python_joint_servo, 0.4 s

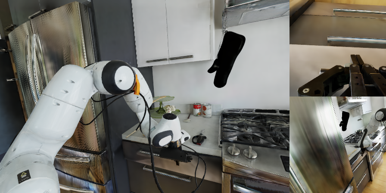R joints -21 33 4 -119 21 170 -41, 619 -200 -95, 31 0 -95, -2 100 -1, 0. Camera -137 -413 454, 87 46 -17, 45 -89 -9
arm.servo_j([-0.373, 0.574, 0.075, -2.081, 0.364, 2.967, -0.707])
arm.gripper.move(0.000)

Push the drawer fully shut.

arm.servo_j([-0.359, 0.623, 0.075, -1.992, 0.371, 2.954, -0.681])
